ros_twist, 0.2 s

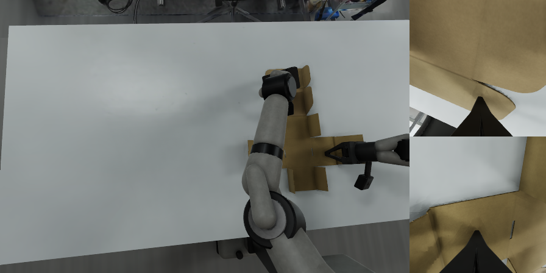R 337 -90 13, 1 40 -92, 2 92 40, 0. L 602 67 14, 41 -27 -87, -12 93 -34, 0. Camera 347 381 624, 12 -8 -99, -7 -100 7

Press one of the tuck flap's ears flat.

right_twist: {linear: {x: 0.001, y: 0.000, z: 0.003}, angular: {x: 0.00, y: 0.00, z: 0.00}}
right_gripper: {position: 0.000}
left_twist: {linear: {x: -0.053, y: -0.100, z: 0.029}, angular: {x: 0.00, y: 0.12, z: -0.08}}
left_gripper: {position: 0.000}
